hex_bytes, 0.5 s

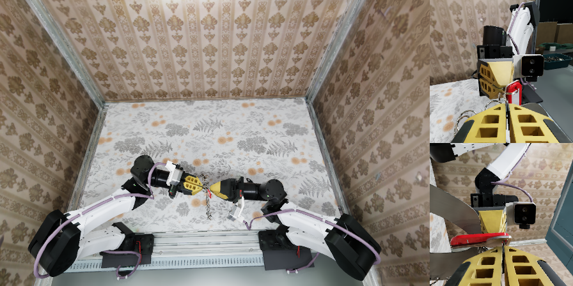R -12 710 271, -98 -20 1, 20 -98 -8, 1. L -58 714 278, 97 0 -23, -23 3 -97, 2. Camera 973, -1 85 53, 100 1 0

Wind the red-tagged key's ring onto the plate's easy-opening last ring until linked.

7FB8028017FD818802FFF80080080082D7FD7FBFFF
